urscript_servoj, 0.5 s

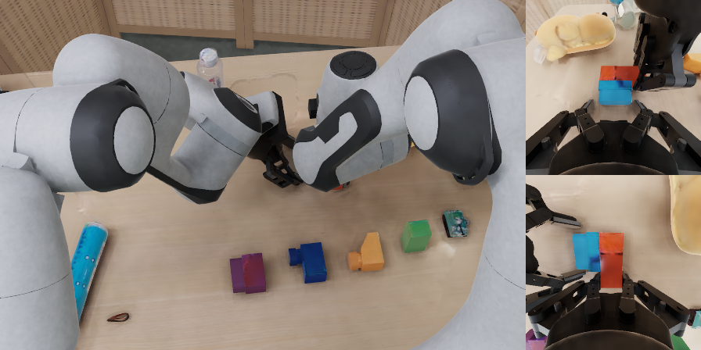R joints -4 23 10 -137 -12 160 -26, 490 -180 22, 1 0 -100, -3 -100 0, 34. L joints -2 45 -27 -110 -56 157 78, 545 -118 14, -1 -65 -76, -100 2 -1, 78. Camera -152 37 1078, 53 -7 -84, -13 -99 0
servoj([-0.0627, 0.4049, 0.1727, -2.3991, -0.2087, 2.7963, -0.4622]) # right
rq_move(152) # right
servoj([-0.0426, 0.7892, -0.4787, -1.9203, -0.9750, 2.7382, 1.3560]) # left
rq_move(22) # left

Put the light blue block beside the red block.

rq_move(254) # right
servoj([-0.0600, 0.7785, -0.4787, -1.9158, -0.9406, 2.7387, 1.2962]) # left
